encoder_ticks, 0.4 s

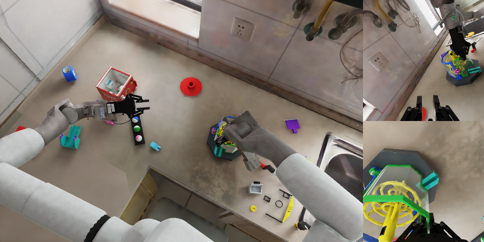R joints 113 4 -126 -76 -69 -53 -11, 458 47 109, 11 22 -97, -88 47 0, 3. L joints -25 99 60 -94 -59 -58 -31, 406 336 234, 58 -82 -4, -70 -47 -54, 19. Camera 99 26 1024, 36 19 -91, 47 -88 0
3330,2099,613,1186,1258,1439,1924,3,1765,3170,2730,979,1376,1385,1697,19

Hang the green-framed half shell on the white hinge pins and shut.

3323,2087,618,1206,1312,1428,1974,0,1765,3170,2730,979,1376,1385,1697,19
